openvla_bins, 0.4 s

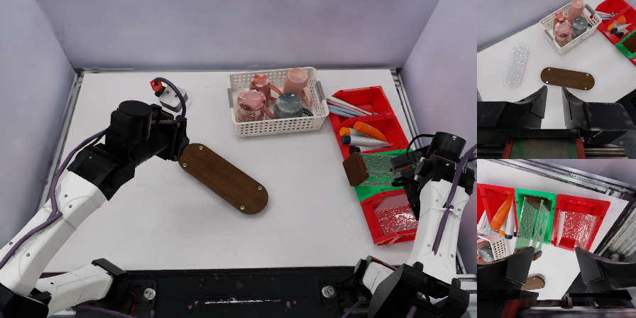R 414 74 878, 35 14 93, 29 92 -25, 91. L -137 -52 826, 42 -40 81, 88 41 -25, 35. Camera 946, 0 -52 -86

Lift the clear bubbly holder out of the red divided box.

128 128 129 128 128 128 255 128 128 128 128 128 128 99
